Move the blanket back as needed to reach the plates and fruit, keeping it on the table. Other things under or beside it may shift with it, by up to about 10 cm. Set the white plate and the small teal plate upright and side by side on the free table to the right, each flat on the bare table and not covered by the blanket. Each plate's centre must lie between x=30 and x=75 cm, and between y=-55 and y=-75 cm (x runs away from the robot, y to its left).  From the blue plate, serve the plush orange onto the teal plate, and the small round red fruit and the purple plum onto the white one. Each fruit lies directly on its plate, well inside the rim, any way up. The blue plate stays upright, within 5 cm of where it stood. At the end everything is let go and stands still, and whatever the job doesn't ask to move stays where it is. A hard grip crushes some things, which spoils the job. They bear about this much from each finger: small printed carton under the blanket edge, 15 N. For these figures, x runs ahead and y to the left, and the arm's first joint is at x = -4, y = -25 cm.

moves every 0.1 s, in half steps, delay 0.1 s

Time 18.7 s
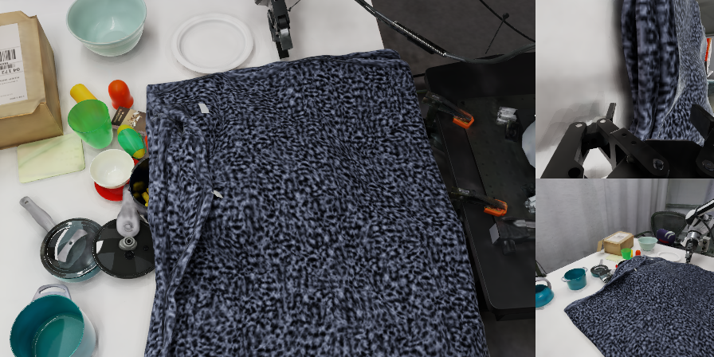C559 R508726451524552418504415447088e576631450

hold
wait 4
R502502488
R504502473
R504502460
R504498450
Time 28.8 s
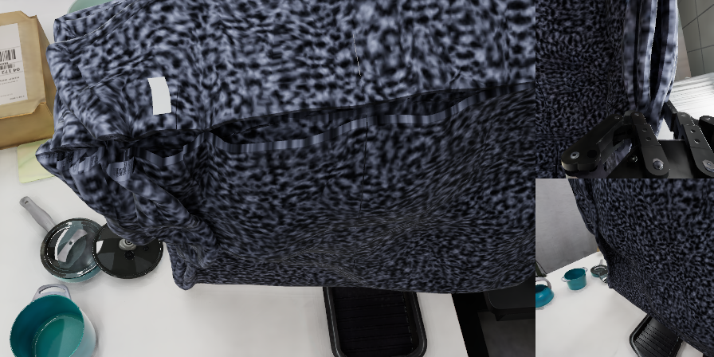C559 R517584351526500403478403494030e616574407

R480540497
R479544491505500507490
R479548491505502507490
R479552491507502508490
R478546493505504507490
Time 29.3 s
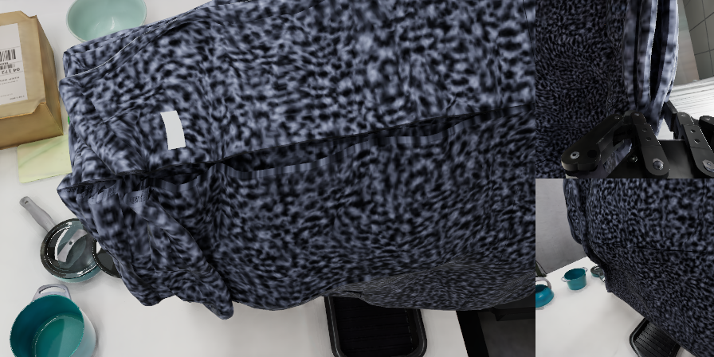C559 R517590349529502404478403491030e614575407

R475546493505506507490
R474544494507508508490
R474544494505508509490
R475542493505506509490
R477542494505506509490
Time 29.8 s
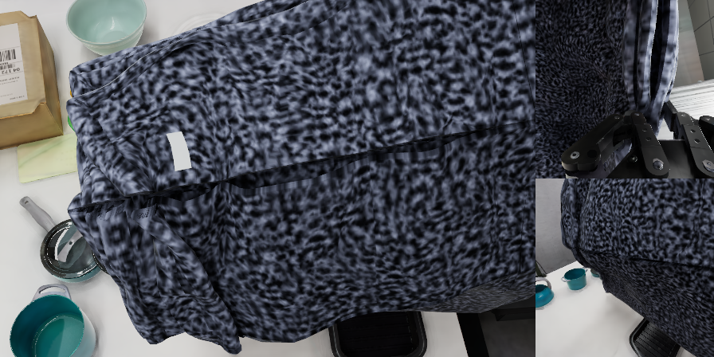C559 R517594348530504405478403490030e613575407

R477542494505506509490
R477538494505506509490
R477532497504506508490
R477528497503506510490
R477524500503506510490
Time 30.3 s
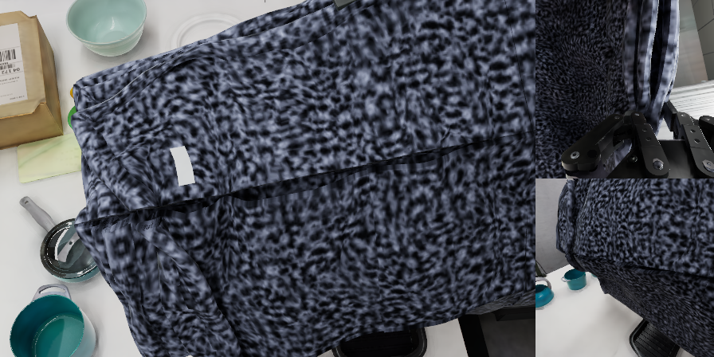C559 R517596347530505405478403488030e613575407

R477524500503506510490
R477524500501506508490
R477524500502506507490
R482520501502506507490
R486512502
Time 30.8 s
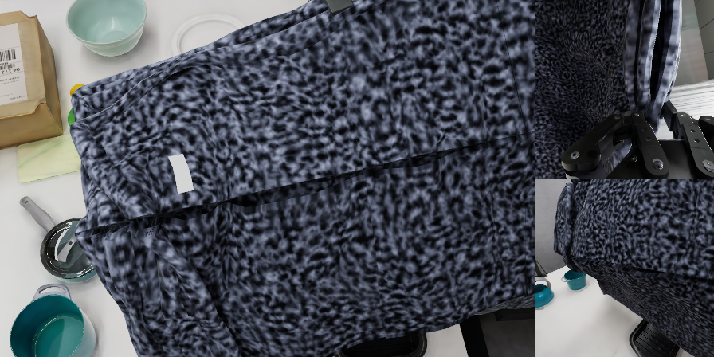C559 R515599346528507404481403488030e612576407

R493504502
hold
hold
hold
hold
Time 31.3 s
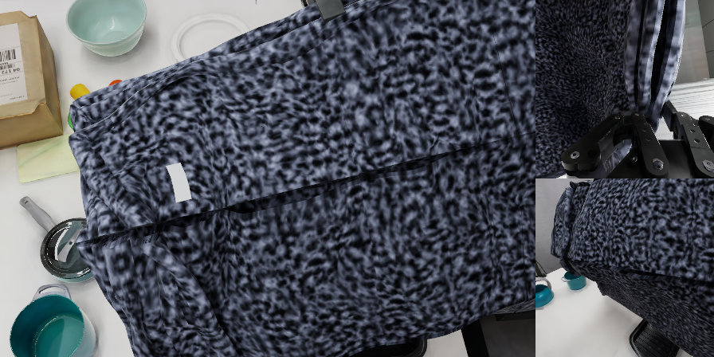C559 R514600347527507404482402488029e612576407

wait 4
R501496498
R501496498
R502520484500500503490
R505546468501500508490
R508570455503498512490
R510588446502498514490
R512594446502498514490
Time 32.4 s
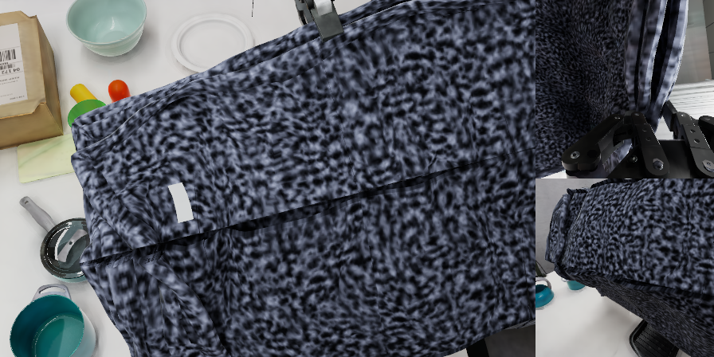C559 R514606342527510404487402486029e612576406

R513594449502498514490
R509594456500500513490
R508592461498500512490
R507592465495498509490
R508592468495498506490
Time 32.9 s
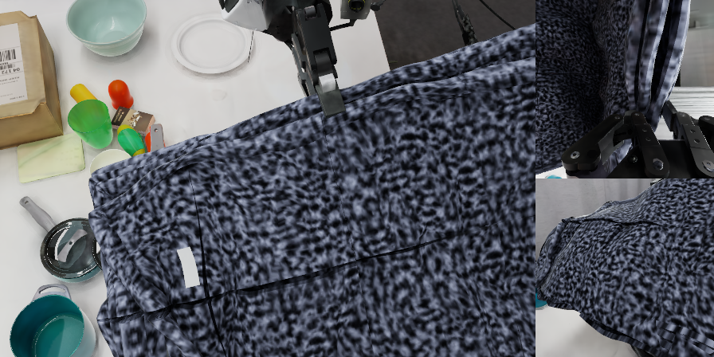C559 R515624334525515404495401483029e611576404

R506594469495496503490
R505594471495496503490
R507594472495496503490
R506596474
R507596475
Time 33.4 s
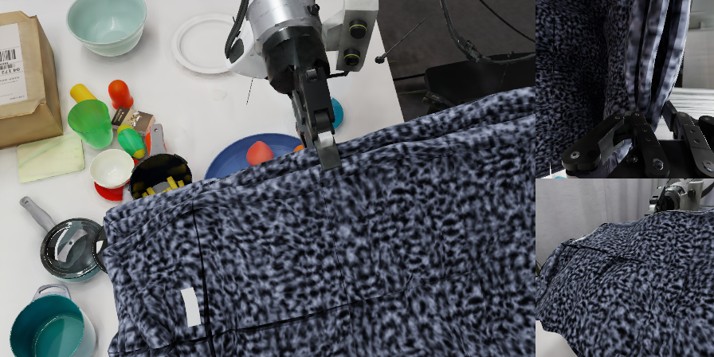C559 R515642329524515404499401484029e605578404

R507594475496496502490
R507594475496496502490
R507594475496496502490
R506592474494496501490
R507588472494496501490
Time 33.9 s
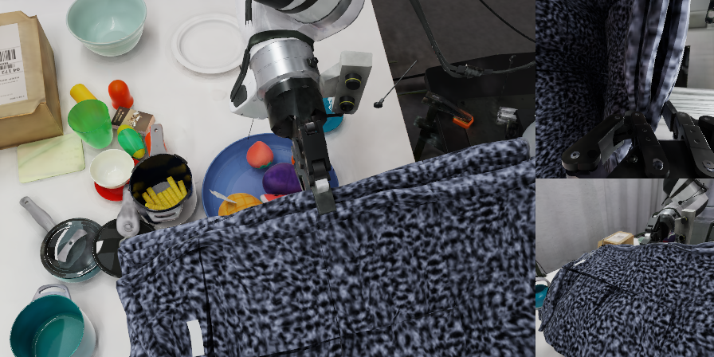C559 R515661325524516404500401483029e598582405

R506586467492496501490
R506584464492496501490
R506582461490496500490
R506574461490496500490
R502548466488496498490
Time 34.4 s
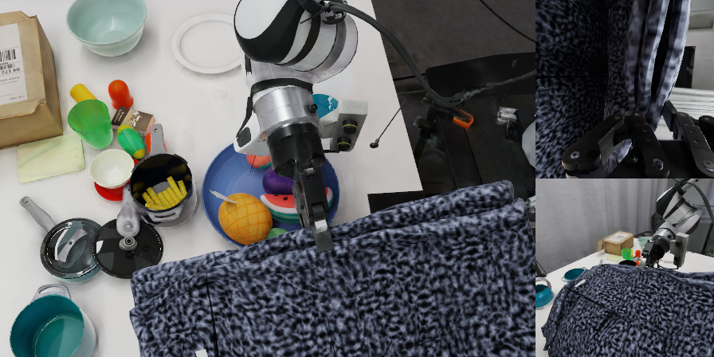C559 R517680321524517404501402482029e589588405

R499534469488496498490
R492524471488498498490
R491520473490498500490
R494516472490498500490
R497516472490498500490
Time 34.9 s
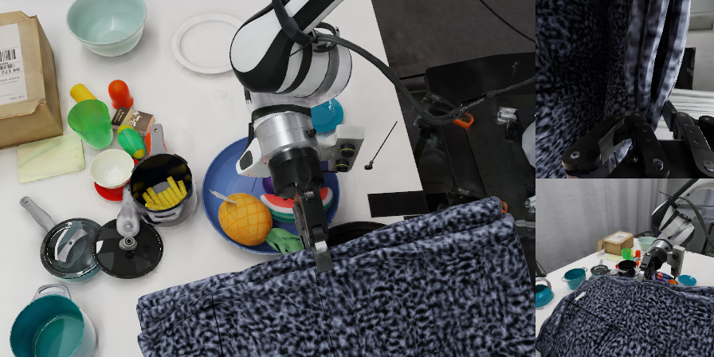C559 R517687319525516404501401484029e584592405

R500516472490498500490
R500518472493498499490
R501518470493498499490
R504520470493498499490
R504518470493498499490
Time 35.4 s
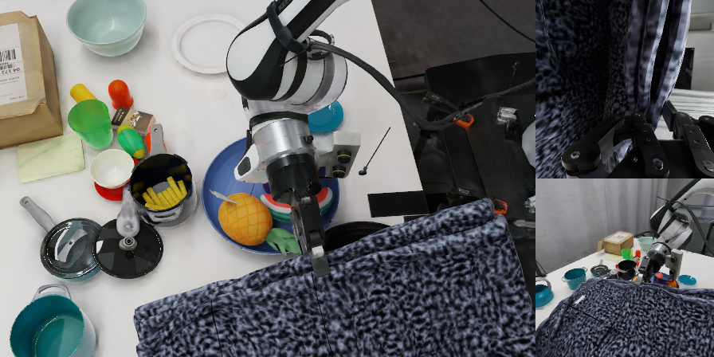C559 R516690319525515404501401485029e582594405

R505516468493498499490
R505516468493498499490
R505512468496498499533
R505510468496498499533
R506508469496498499533
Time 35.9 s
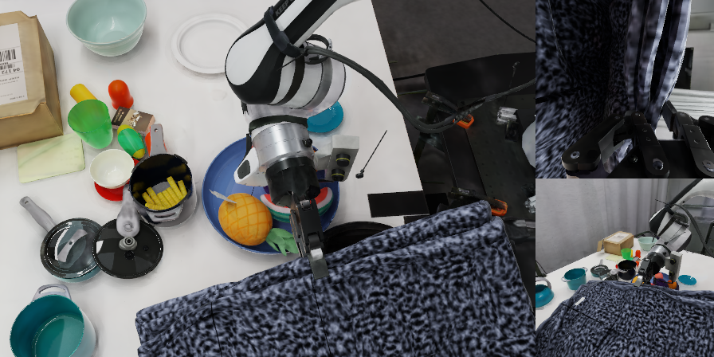C559 R516692318525514404501401485036e580595405

R505506471494498498525
R499506479494500498515
R496506486495502496506
R495506491
R498504493
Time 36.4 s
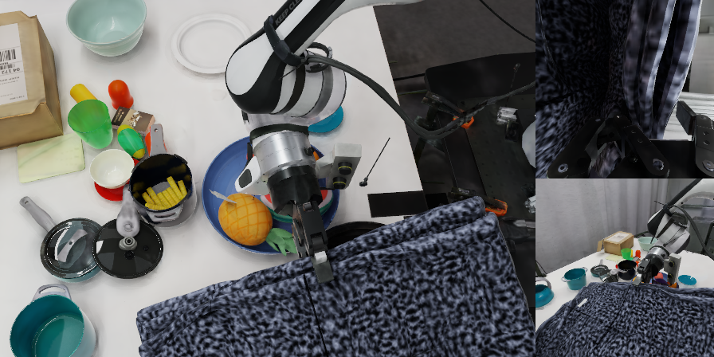C559 R517692315526513404501401486061e580596404

R498500496
R498496496
R498496496
R500496497
hold
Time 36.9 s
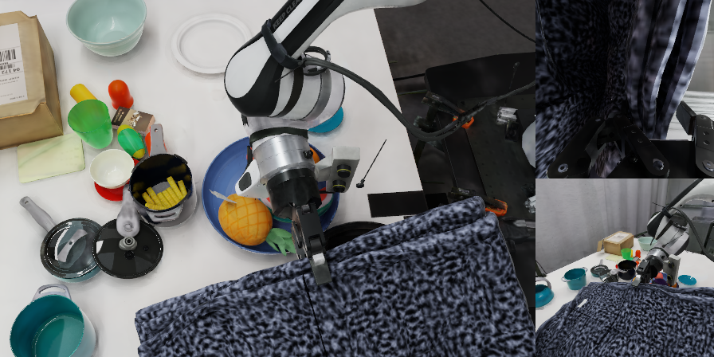C559 R517693315525512404500401488061e579597405

hold
hold
hold
hold
R494506523
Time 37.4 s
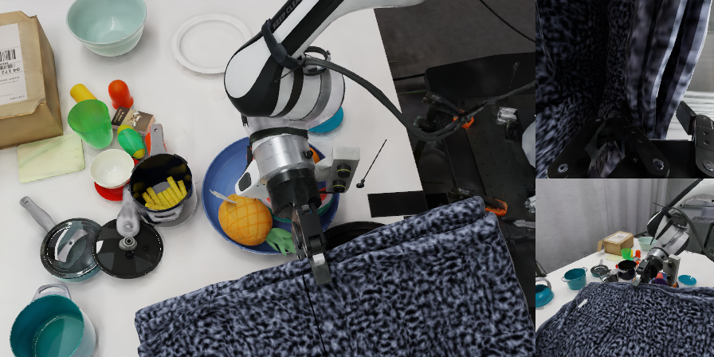C559 R517692315525512404500401488061e579597405

R487512551
R481518575502500501500
R480522596503498502500
R487522610510492510500
R496522612516488515500
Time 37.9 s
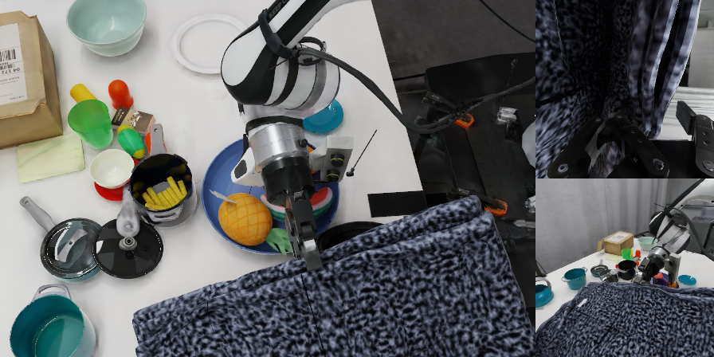C559 R512695324523514404501401486061e579598407

R508518609525484523500
R519512605532480528500
R526506602539480531500
R527502604542480534500
R529502602545482536500
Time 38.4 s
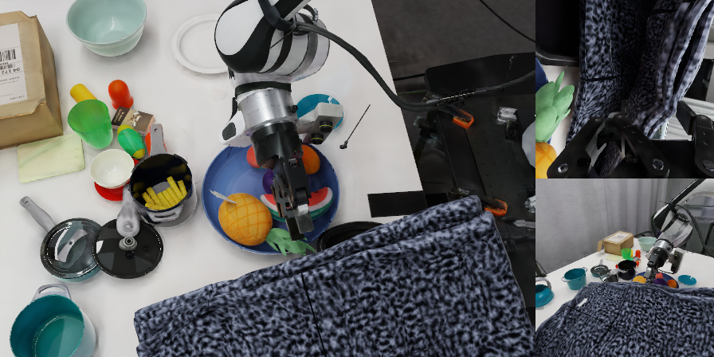C559 R510699341527533409519406471061e581595410

R533504603547482535500
R539508602547482535500
R540508604547482535500
R540508604548482536500
R542508605548484536500
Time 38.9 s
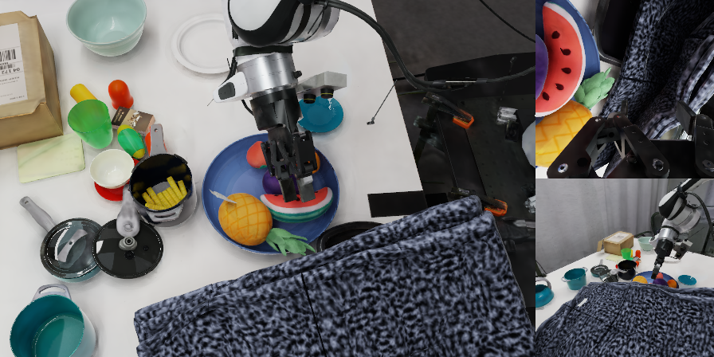C559 R510700357524560423541422452061e590587408

R542506605545484536500
R543506606545484536500
R544506609545482533500
R542508610545480533500
R541510612546478532522
